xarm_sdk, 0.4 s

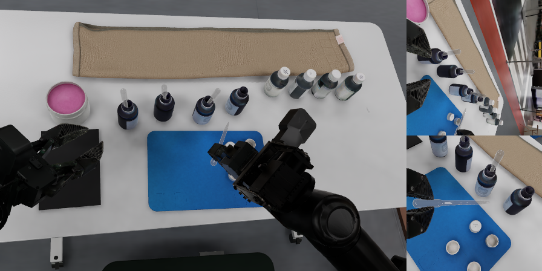R 385 24 128, 43 15 -89, -58 -72 -39, 11. L 405 277 192, 62 -63 -47, -71 -71 0, 35. Camera 147 209 855, 36 -20 -91, -8 -98 18
right.set_servo_cartesian([385.2, 23.5, 127.9, -156.2, -12.7, -44.3])
right.set_gripper_position(99)
left.set_servo_cartesian([405.2, 277.4, 192.3, -179.9, -62.2, -45.2])
left.set_gripper_position(314)

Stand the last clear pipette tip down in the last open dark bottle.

right.set_servo_cartesian([441.0, -22.1, 188.8, -150.8, 17.1, -70.1])
right.set_gripper_position(0)
left.set_servo_cartesian([405.4, 277.5, 192.5, -179.9, -62.2, -45.2])
left.set_gripper_position(325)
